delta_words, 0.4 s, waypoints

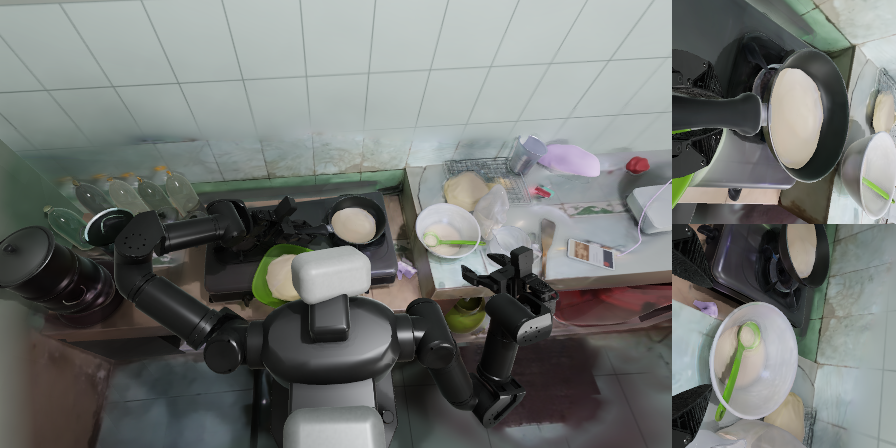R 430 994 466, -32 59 75, 92 1 39, 92. L -82 1083 611, 69 67 26, 37 -2 -93, 27. Camera 1395, 0 86 51, 100 0 0

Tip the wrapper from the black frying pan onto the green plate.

L left 49 up 40 away 14 tipaway 1 cw 6 tipright 1 close 27
